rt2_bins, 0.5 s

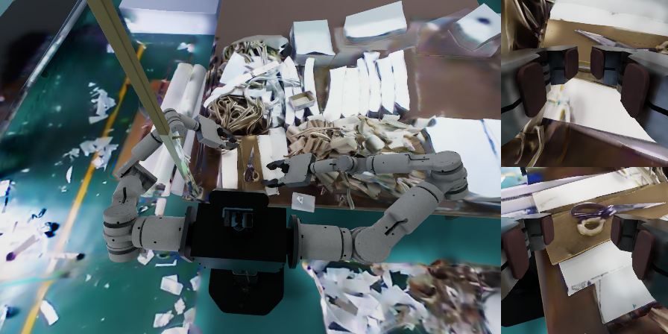R 413 -92 147, 20 67 -72, 96 -28 0, 84. L 615 94 123, 20 -60 -77, -95 -31 -1, 25. Camera -199 -45 1393, 46 3 -88, 6 -100 0

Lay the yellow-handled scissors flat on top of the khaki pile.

1 128 128 128 128 128 128 45 128 128 128 128 128 128 192
